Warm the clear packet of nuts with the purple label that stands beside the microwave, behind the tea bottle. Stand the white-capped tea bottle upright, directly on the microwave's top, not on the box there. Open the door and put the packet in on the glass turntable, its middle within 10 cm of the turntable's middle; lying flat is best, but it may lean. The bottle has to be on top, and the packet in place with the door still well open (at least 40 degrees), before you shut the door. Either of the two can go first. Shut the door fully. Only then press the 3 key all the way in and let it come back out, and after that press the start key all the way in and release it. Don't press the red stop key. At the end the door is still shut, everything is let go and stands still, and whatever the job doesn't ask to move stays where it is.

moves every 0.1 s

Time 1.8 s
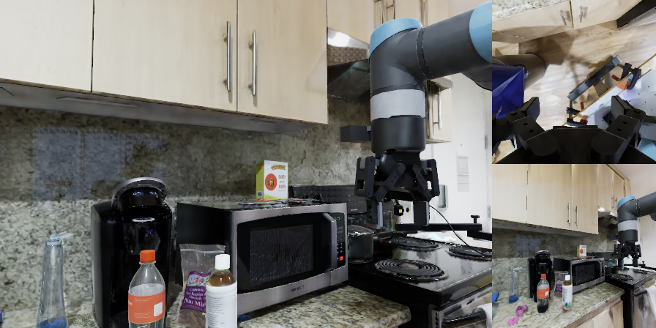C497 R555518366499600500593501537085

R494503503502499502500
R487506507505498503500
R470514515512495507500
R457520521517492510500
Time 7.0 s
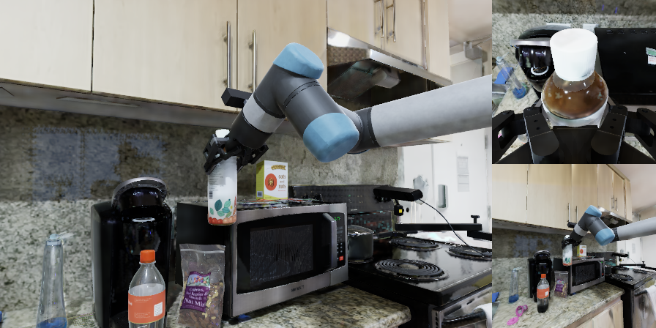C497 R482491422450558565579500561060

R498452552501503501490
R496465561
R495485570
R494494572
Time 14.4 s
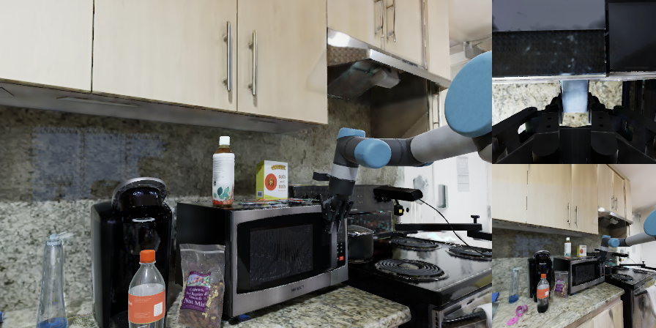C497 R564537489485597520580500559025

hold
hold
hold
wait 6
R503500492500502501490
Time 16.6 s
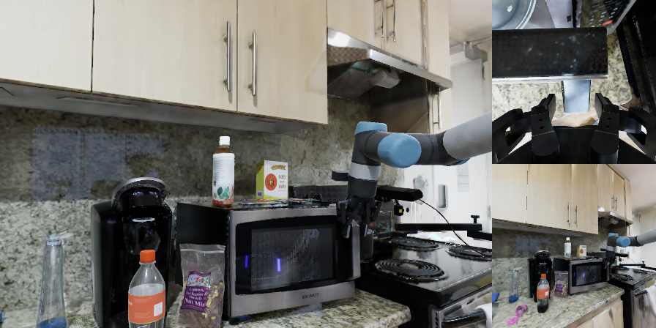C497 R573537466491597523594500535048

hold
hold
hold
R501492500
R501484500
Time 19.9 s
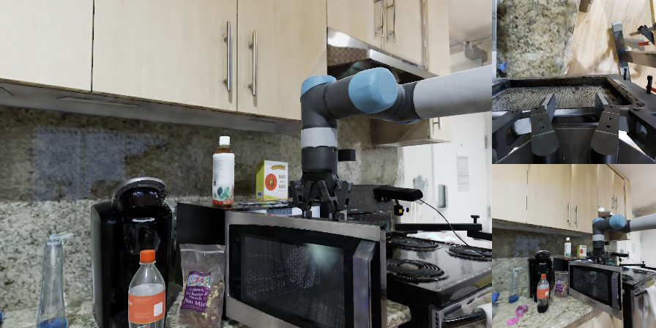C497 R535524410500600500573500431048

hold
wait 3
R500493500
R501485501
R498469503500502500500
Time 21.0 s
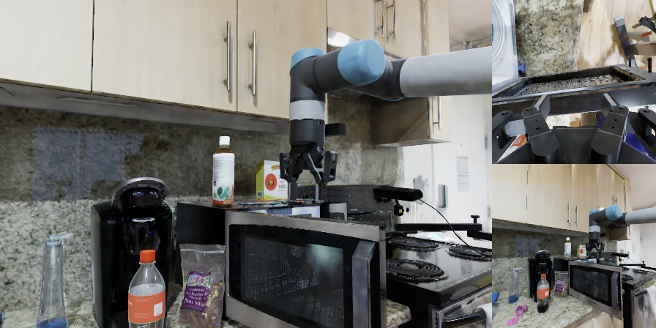C497 R526509413497600505561505421068

R431497511507528504523
R425502512508530505512
R425502513508530505500
R427504515508530505500
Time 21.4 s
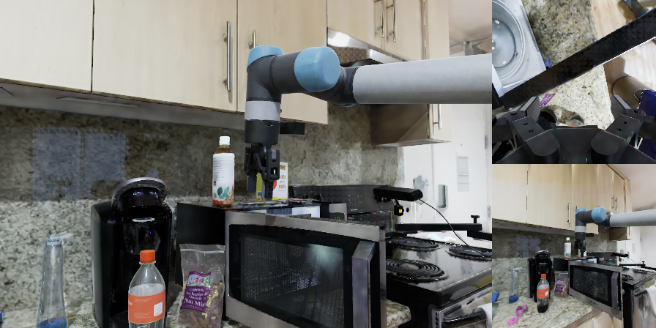C497 R500509417495599516528517406085

R427505517508531505500
R431514524508531505500
R435520530508531505500
R446532540508530504500
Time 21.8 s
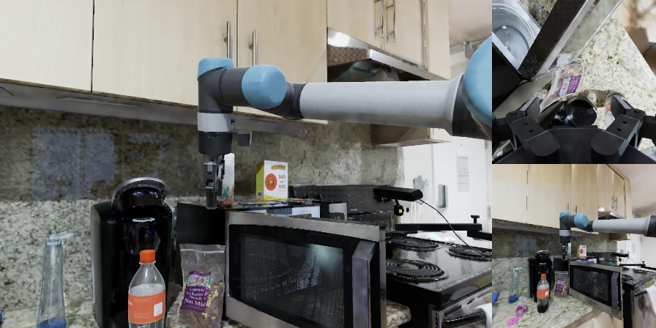C497 R477513426498596527490527404085

R453537544508529504500
R465541546507525504500
R472539544506522504500
R483530533504515502500
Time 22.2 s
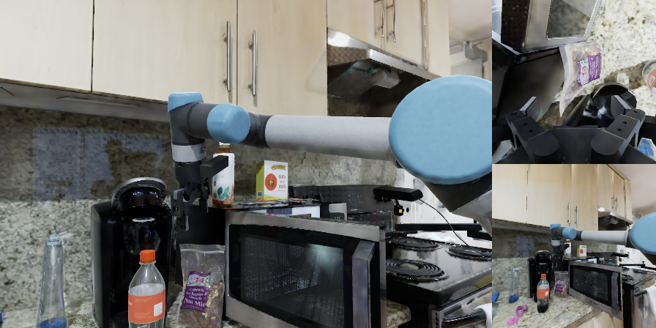C497 R464526441503593535460534415085

R488522523502510501500
R495511511501504500500
R498506506
R500502502
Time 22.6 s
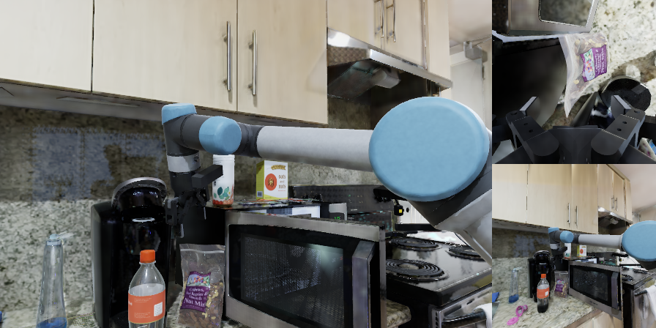C497 R462530445504593537455535418085

R500502501
R500502501
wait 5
R499505504
R499510508
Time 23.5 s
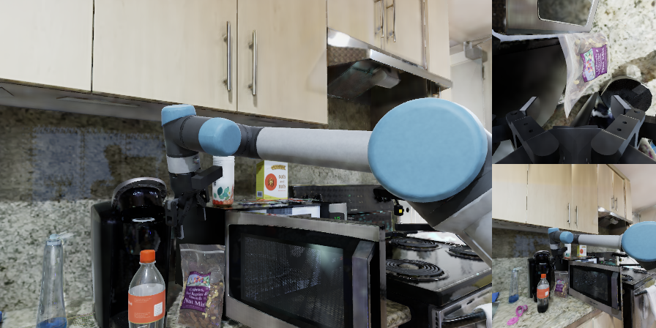C497 R462531446505593537455535418085

R499522510
R499530510
R499537506
R499537502
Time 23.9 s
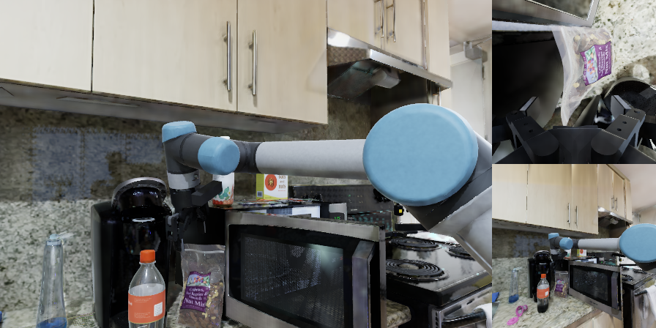C497 R462541449505593537455535418085

R500531499
R500522499
R500510499499500501460
R500505499499500501460
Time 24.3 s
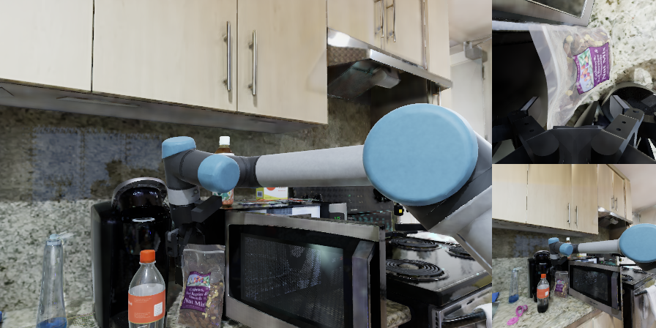C497 R462549449504593536454534418075

R500501499499500500460
R500499499500500500460
R500499499500500500460
R500500498500499500460
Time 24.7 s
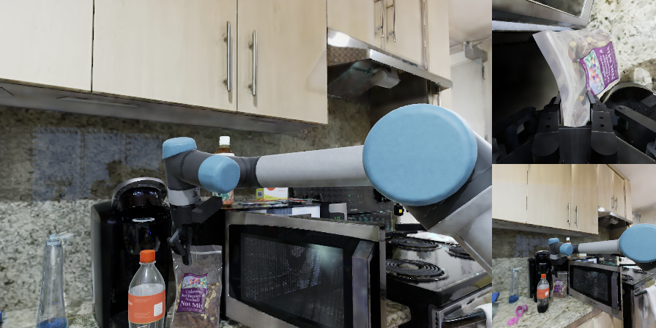C497 R462549450504593536454534418020

R500499499500499500473
R500499499500500500487
R500499500500500500490
R500499500500500500490
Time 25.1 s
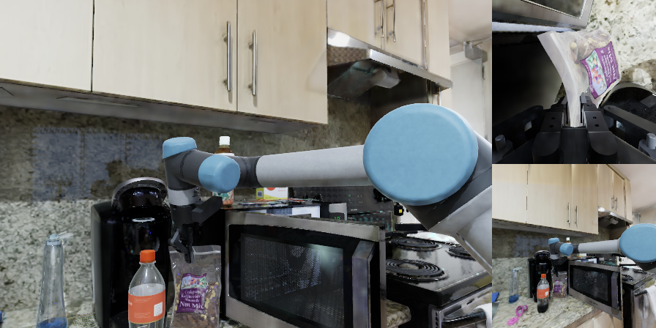C497 R462549449504593536455534418010

R500499500500500500490
hold
hold
hold
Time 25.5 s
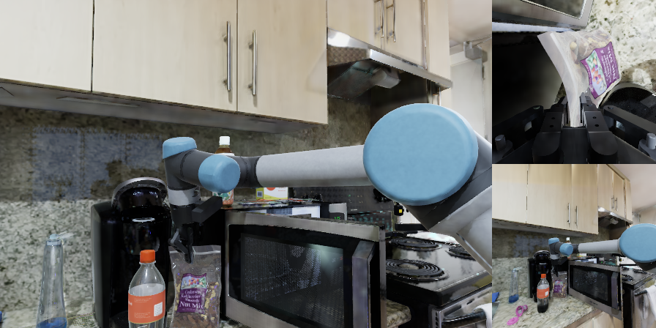C497 R462549449504593536454534418010

hold
R500492498
R501485497
R505466490500501502491
R508452484499503504491
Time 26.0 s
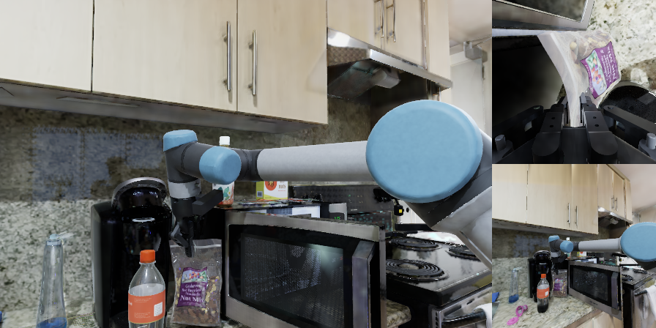C497 R463543447504593536453533418009

R517439473498507509491
R523438468497510513491
R531438463496513516491
R532440463495514517491
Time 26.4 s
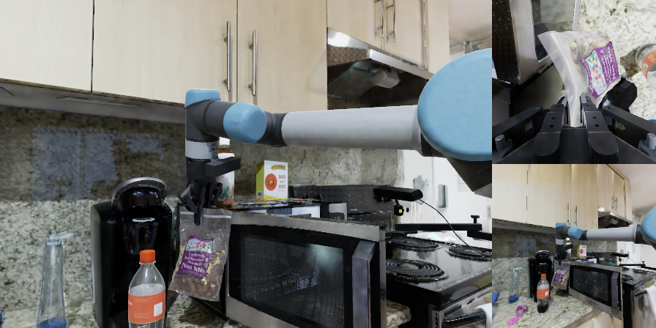C497 R471521436493595532439521423009

R536443464494518521491
R539444465493520524491
R542450469492524528491
R543454472491525530491
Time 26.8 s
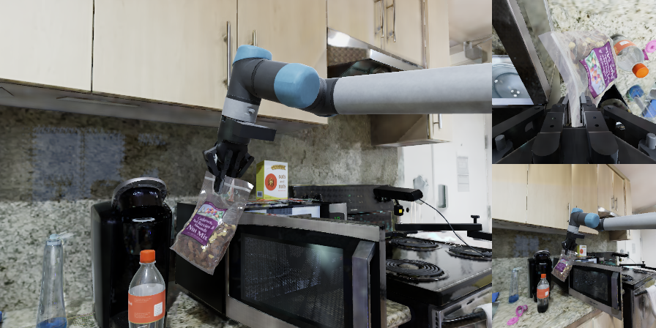C497 R485503424472592528419493441009

R543463477490527532491
R542467481490527533491
R543473486491527533491
R545475488491527532491
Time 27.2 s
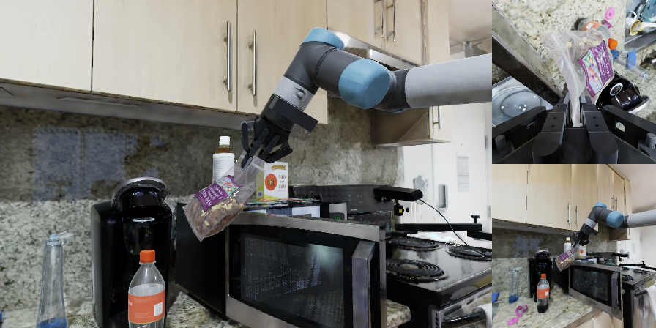C497 R500491417447579531416454473009

R553481497491527532491
R559486504490527532491
R566497518491524530492
R567503524492521527492
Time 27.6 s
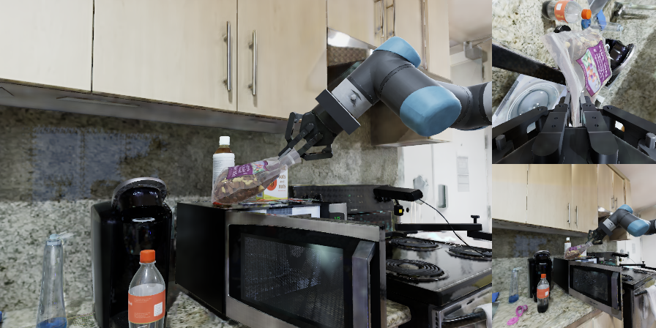C497 R521488419432559543436423505008

R567512532494518522492
R565516533494517520492
R561526534495516518492
R558533533495515518492
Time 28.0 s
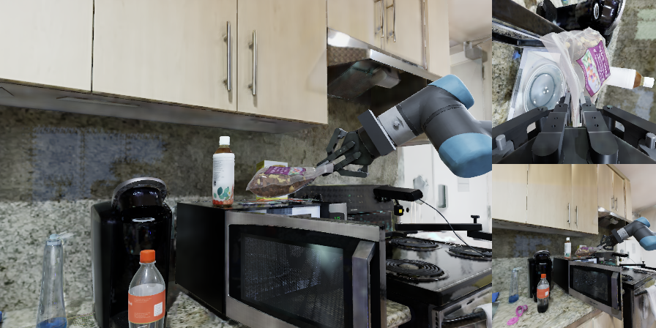C497 R544495431429545554460411522008

R550545531495513516492
R544551529495511514492
R532562524496509511492
R525567521498507508492
